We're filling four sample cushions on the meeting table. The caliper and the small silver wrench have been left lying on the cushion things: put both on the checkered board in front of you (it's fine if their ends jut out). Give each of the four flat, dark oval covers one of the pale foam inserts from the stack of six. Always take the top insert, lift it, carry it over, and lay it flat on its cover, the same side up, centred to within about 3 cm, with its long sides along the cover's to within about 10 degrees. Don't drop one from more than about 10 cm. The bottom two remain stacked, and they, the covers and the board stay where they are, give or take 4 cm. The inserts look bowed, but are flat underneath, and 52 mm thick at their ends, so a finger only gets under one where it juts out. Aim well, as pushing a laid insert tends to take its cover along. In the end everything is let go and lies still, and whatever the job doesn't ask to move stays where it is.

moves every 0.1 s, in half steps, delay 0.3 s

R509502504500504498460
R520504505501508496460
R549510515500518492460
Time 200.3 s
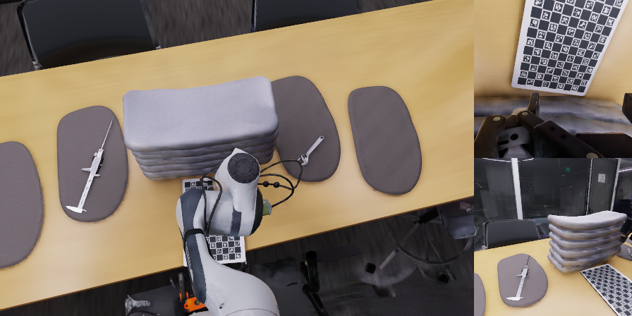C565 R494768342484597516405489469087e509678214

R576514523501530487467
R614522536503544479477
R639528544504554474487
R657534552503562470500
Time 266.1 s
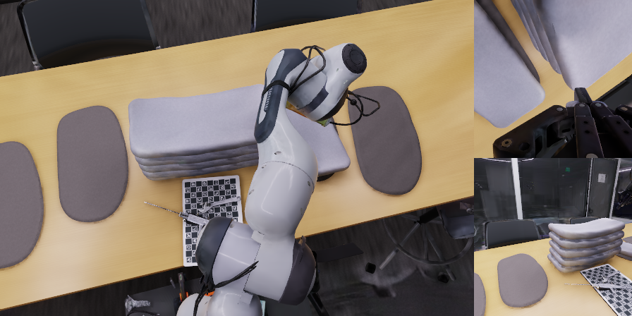C565 R536737417472590533408465516000e512677282

R429572612492466461500
R440568601493472465500
R463548577496480474500
R480530554498486482500
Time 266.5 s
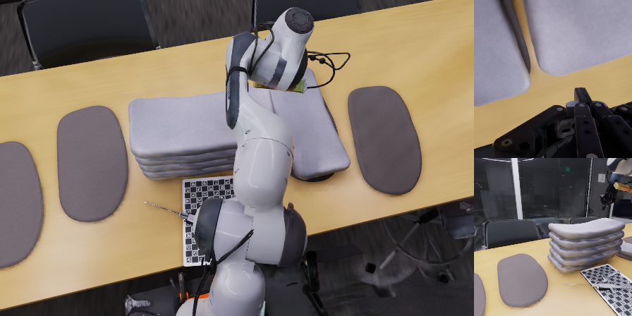C565 R521745433487596526401488496000e510685296

R499512529498494490500
R511502512497498495500
R515496501
R513498495
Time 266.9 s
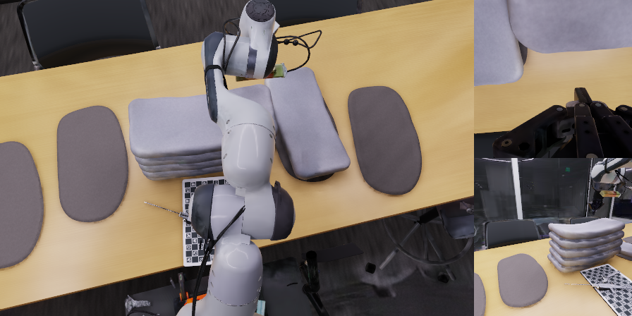C565 R514752444496597525401499487000e508692306

R510500491
R510502489
R508504492
R507502494
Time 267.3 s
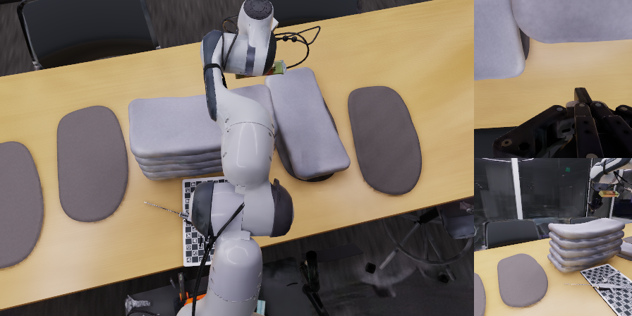C565 R515751445497597525401500487000e508694308

R503502497
hold
hold
hold
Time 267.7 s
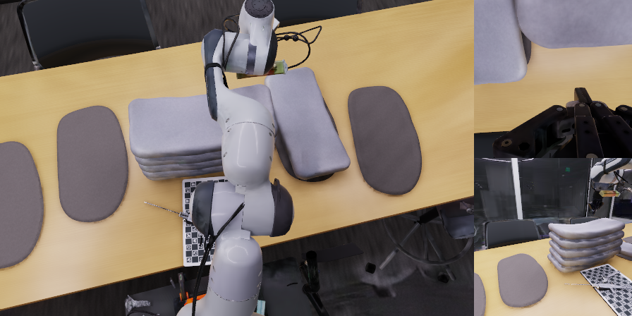C565 R516752444497597524401500487000e508694308

R500508500
R500518500
R500540500
R500562502
R500578500
R502586500
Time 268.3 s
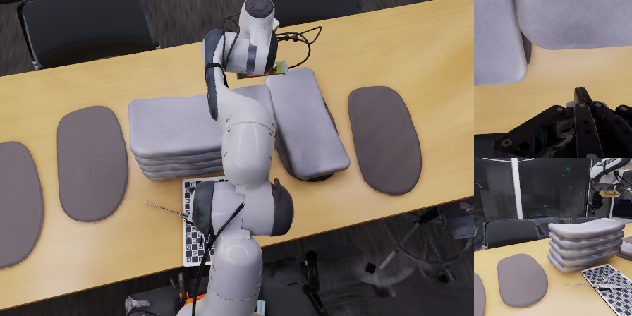C565 R516753444497597523401500487000e508695309

R508570482504502499500
R514550464504506499500
R519524444504512499500
R525504424504516501500
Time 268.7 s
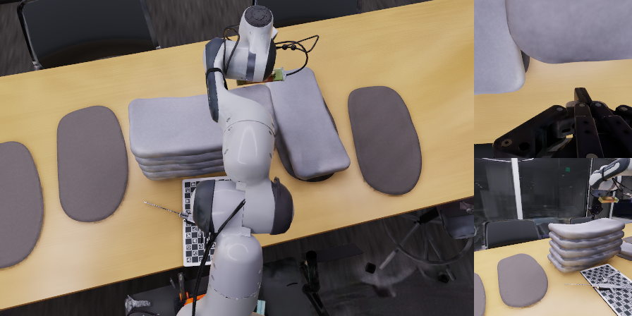C565 R516765444497598522401500487000e508695309

R525492409502520501500
R525488399502520501500
R522490396502522501500
R519494394505522503500
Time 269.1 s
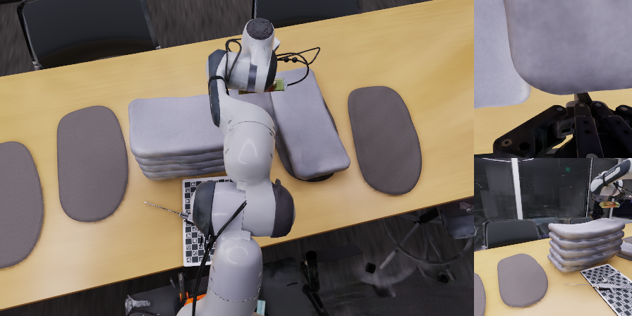C565 R520769440499597522400501493000e508692306

R520498396505522503500
R518500397503520503500
R513502410503516503500
R506502424503514503500
